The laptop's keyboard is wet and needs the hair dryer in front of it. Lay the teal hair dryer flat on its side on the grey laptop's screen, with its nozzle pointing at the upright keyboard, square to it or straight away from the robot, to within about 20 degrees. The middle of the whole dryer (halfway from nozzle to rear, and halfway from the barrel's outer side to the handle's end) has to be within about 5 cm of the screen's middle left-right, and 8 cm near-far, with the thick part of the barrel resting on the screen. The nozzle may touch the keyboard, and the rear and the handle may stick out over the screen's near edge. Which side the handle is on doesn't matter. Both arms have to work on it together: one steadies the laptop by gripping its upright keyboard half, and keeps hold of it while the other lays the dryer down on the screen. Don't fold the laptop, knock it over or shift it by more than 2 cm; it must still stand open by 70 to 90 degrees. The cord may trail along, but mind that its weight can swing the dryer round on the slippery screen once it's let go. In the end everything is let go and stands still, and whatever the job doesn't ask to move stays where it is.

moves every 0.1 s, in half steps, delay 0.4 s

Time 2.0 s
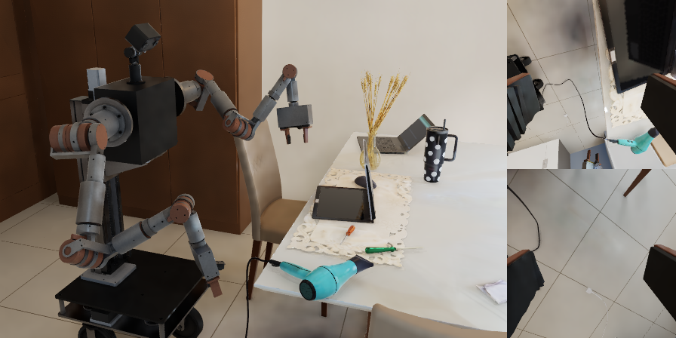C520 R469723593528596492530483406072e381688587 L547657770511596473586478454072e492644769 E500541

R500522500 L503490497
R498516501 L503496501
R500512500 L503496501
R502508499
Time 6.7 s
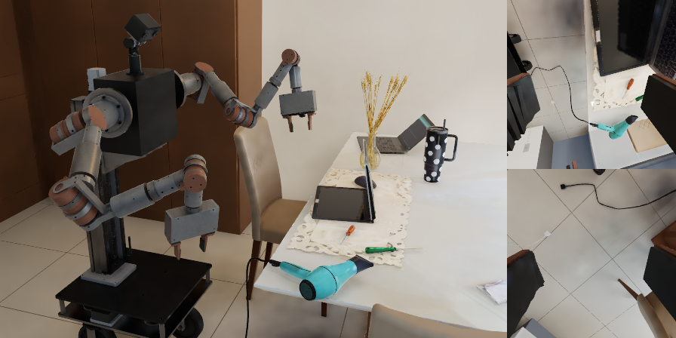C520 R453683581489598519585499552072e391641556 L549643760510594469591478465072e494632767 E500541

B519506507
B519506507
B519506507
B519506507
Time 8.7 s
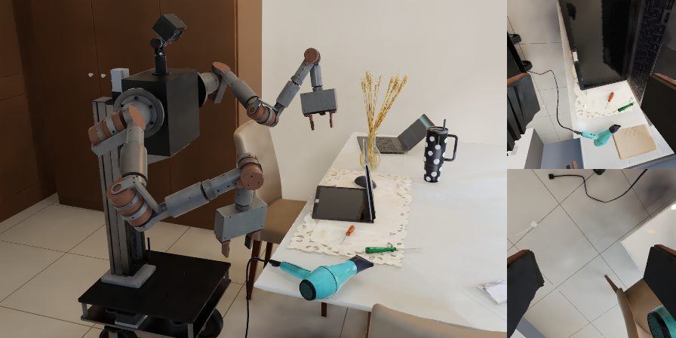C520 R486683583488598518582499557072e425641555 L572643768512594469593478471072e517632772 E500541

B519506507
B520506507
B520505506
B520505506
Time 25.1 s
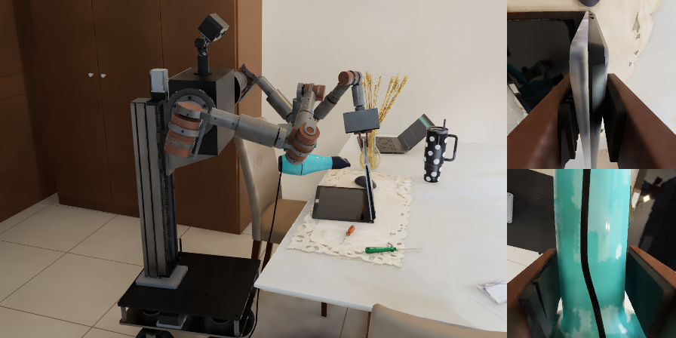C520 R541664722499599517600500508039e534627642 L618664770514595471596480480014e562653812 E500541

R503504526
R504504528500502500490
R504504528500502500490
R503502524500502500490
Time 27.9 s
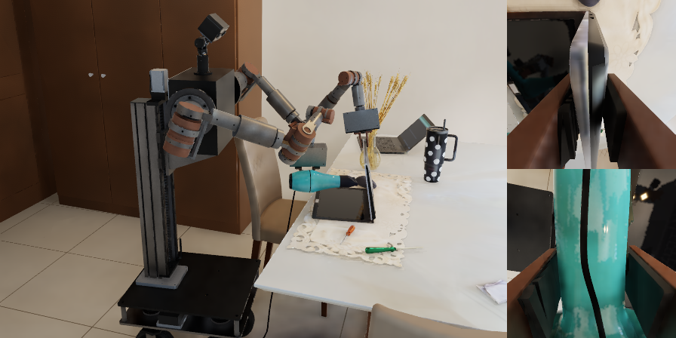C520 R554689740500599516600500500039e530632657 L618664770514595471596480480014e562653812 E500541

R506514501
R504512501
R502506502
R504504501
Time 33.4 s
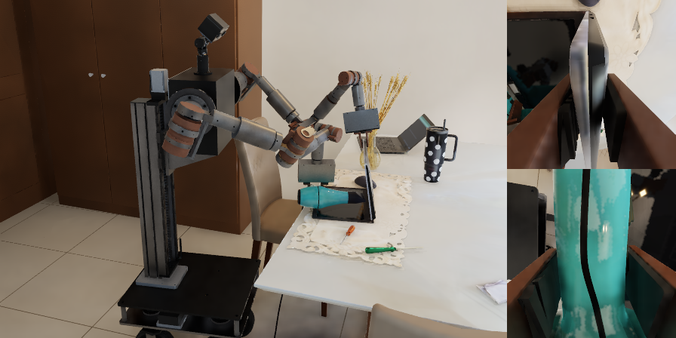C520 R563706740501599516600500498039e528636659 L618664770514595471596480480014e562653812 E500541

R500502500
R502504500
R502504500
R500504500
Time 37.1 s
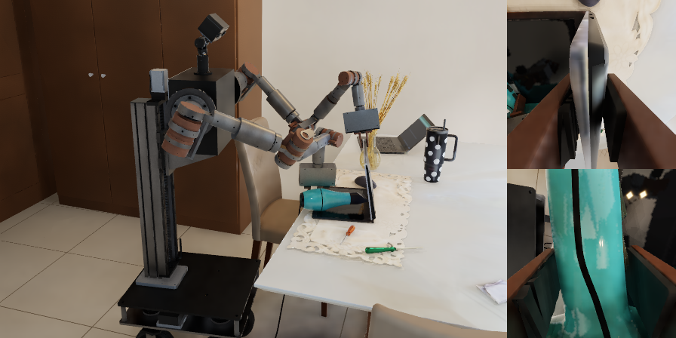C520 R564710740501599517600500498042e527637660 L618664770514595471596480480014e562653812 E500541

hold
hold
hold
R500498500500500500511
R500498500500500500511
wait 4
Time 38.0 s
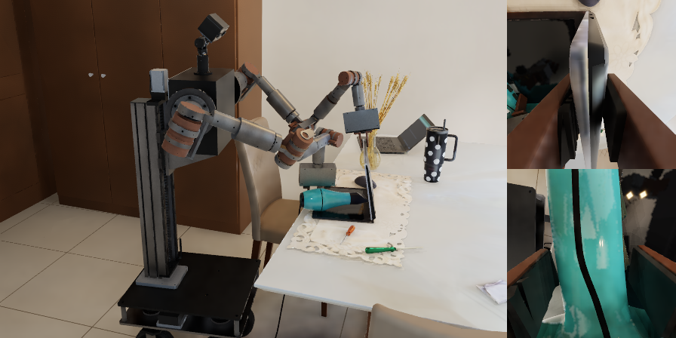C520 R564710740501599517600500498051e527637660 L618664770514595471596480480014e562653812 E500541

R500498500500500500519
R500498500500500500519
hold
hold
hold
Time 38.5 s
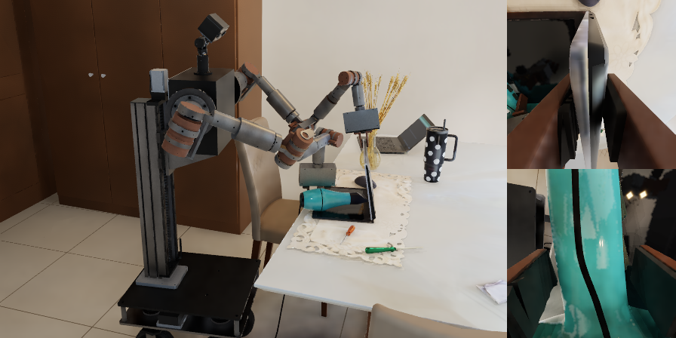C520 R564710740501599517600500498060e527637660 L618664770514595471596480480014e562653812 E500541

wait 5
R500488500 L500498500500500500537
R500476500 L500498500500500500537
R502470502 L500498500500500500522
R502474502 Le508498519
R500474500 Le511498524
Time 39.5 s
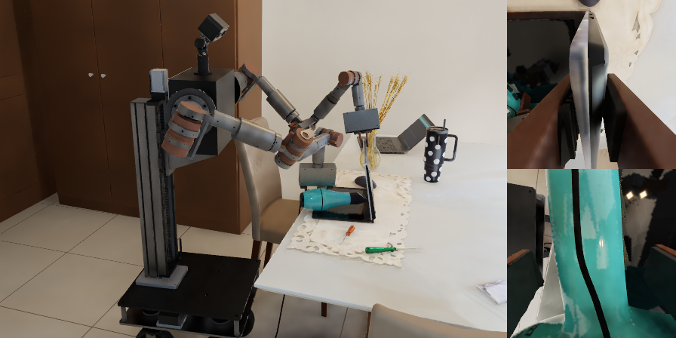C520 R564710740501599517600500498072e527637660 L618664770514595471596480480021e562653812 E500541

R500474500
R502472500
R502470500
R500470500
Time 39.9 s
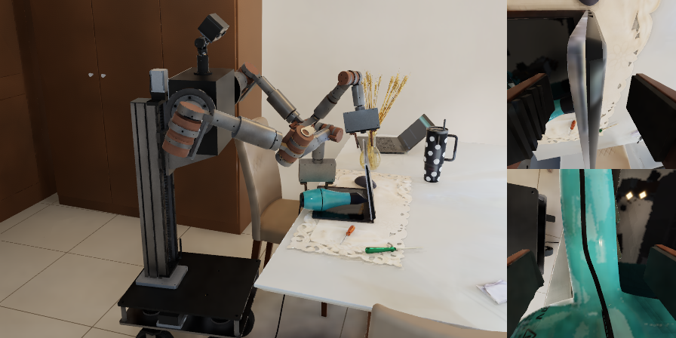C520 R564705741501599517600499499072e528635660 L619664770514595470596480481051e562652813 E500541

R500472500 Le509498523
R502476500 Le511498524
R500474498 L501496504
R500472498 L498492500
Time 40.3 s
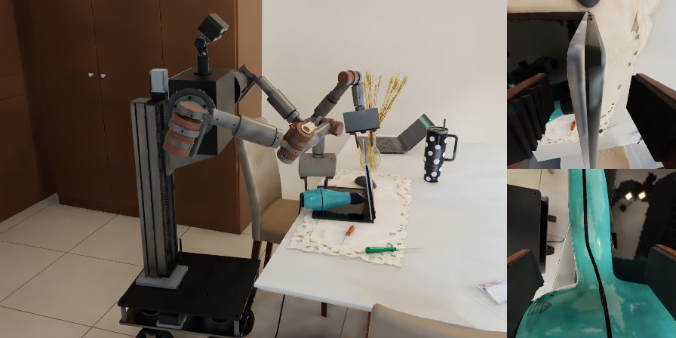C520 R564699741501599517600499499072e529632660 L619664770514595471596480480051e563652815 E500541

R499472496 L498492502
R499472496 L498492502
R499472496 L498490502
R499470496 L498490502e512492520
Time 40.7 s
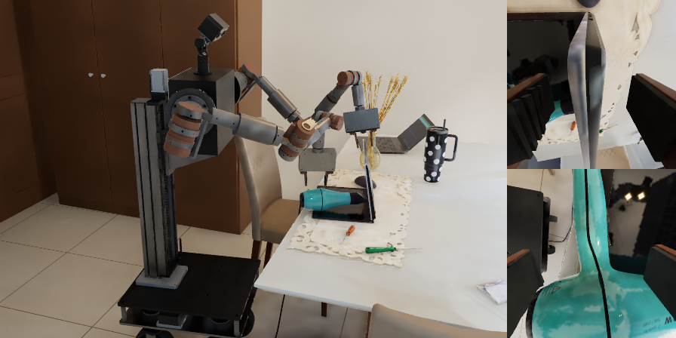C520 R564693740501599517600499499072e530630659 L619664771514595471596480480051e564652817 E500541

R501476496 L498492500e513492524
R489458476 L495474507
R477434456 L493456514
R475426448 L495450513
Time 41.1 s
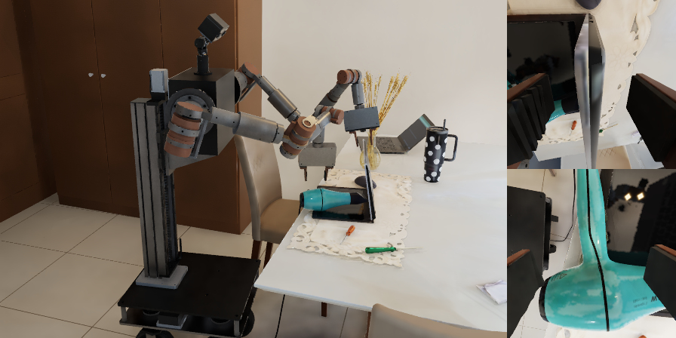C520 R563687739501599517600499499072e531627657 L618662771514595471596480480051e565651817 E500541

R477428446 L495448513
R481442457 L494458511
R489458468 L496468509e520476527
R494478483e500502490 L499482504e516484527
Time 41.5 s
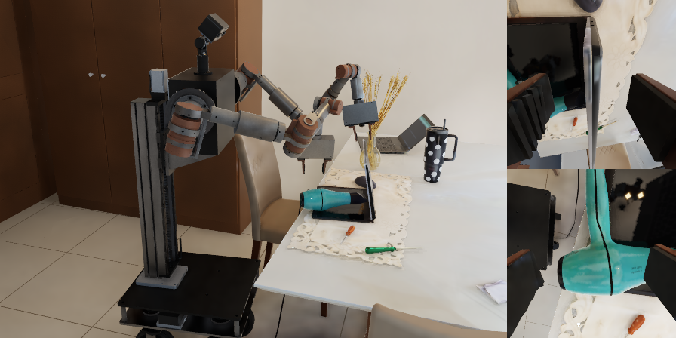C520 R559677733500599516600500499072e533624651 L617656773514595471596480480051e567648819 E500541

R499494496e498508500 L501496504
hold
hold
hold
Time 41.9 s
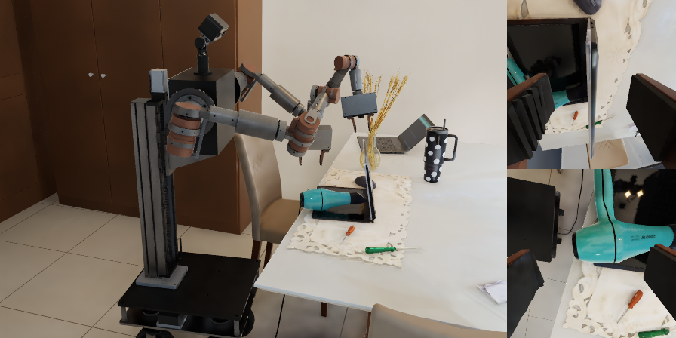C520 R556666725501599517600500499072e535621643 L616648775514595471596480481051e570643820 E500541

hold
hold
hold
hold
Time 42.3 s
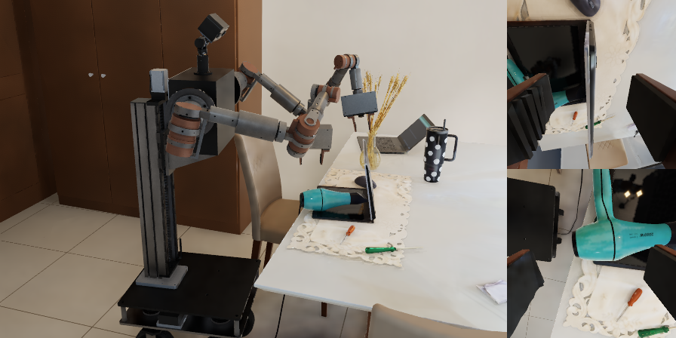C520 R556665724501599517600499498072e535621643 L616647776514595471596480481051e571642821 E500541

hold
hold
hold
hold
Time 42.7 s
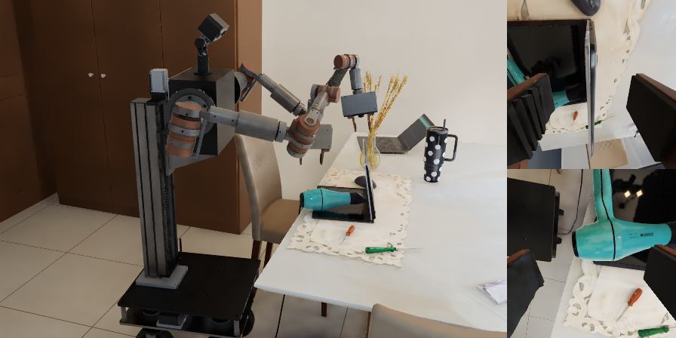C520 R556665724501599517600499498072e535621643 L616647776514595471596480481051e571642821 E500541

hold
hold
hold
hold
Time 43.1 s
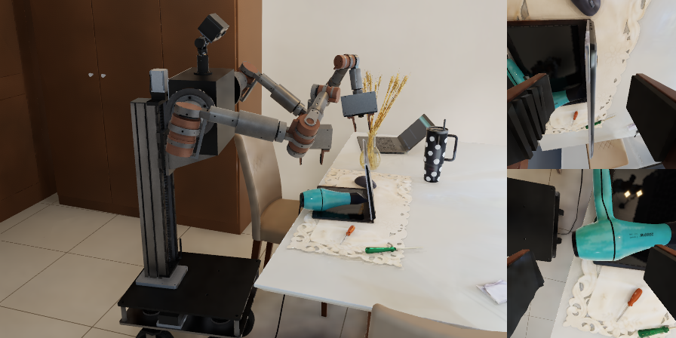C520 R556665724501599517600499498072e535621643 L616647776514595471596480481051e571642821 E500541

done
